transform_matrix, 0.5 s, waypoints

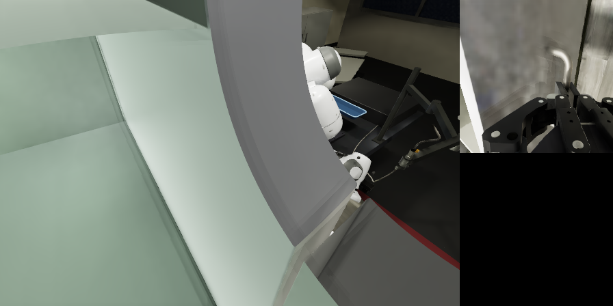R 265 424 75, 65 13 -75, -76 7 -65, 8. Camera 886 615 957, -45 -61 -66, -80 60 0
matrix: 0.035 -0.757 0.652 0.265 -0.989 0.069 0.134 0.424 -0.146 -0.649 -0.746 0.075; gripper: 0.008

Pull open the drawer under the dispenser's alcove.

matrix: 0.029 -0.766 0.642 0.245 -0.989 0.070 0.128 0.428 -0.143 -0.639 -0.756 0.076; gripper: 0.000
